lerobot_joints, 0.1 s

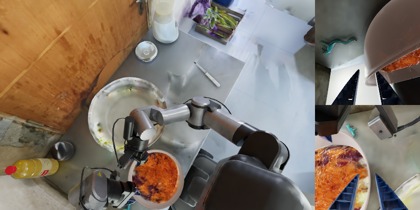R joints -58 -25 33 -87 -77 87 -121, 363 70 118, -14 58 -80, 99 1 -17, 33. L joints 66 170 50 -85 -30 -76 -100, 269 189 118, -55 -3 -84, -21 -96 17, 33. Camera 281 -10 965, 16 -26 -95, -85 -53 0
{"right_j1.pos": -58.3, "right_j2.pos": -25.3, "right_j3.pos": 33.3, "right_j4.pos": -87.4, "right_j5.pos": -76.7, "right_j6.pos": 87.0, "right_j7.pos": -121.3, "right_grip.pos": 33, "left_j1.pos": 65.7, "left_j2.pos": 170.5, "left_j3.pos": 50.4, "left_j4.pos": -84.7, "left_j5.pos": -30.4, "left_j6.pos": -76.1, "left_j7.pos": -99.8, "left_grip.pos": 32}

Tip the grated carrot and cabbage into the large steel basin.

{"right_j1.pos": -58.1, "right_j2.pos": -24.6, "right_j3.pos": 33.9, "right_j4.pos": -86.7, "right_j5.pos": -76.1, "right_j6.pos": 86.4, "right_j7.pos": -121.5, "right_grip.pos": 28, "left_j1.pos": 66.2, "left_j2.pos": 170.2, "left_j3.pos": 50.0, "left_j4.pos": -85.9, "left_j5.pos": -30.7, "left_j6.pos": -74.9, "left_j7.pos": -100.2, "left_grip.pos": 27}
